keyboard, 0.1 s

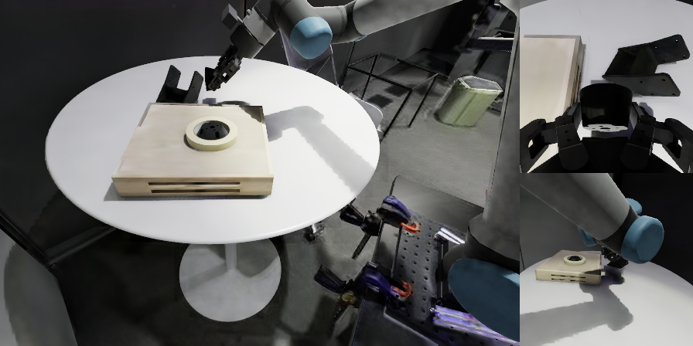R -103 289 666, -64 77 -6, -10 -1 100, 55. Camera 388, 5 69 73, 100 -7 0

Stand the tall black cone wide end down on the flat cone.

> d1 r4 s15 i1 l5 x40
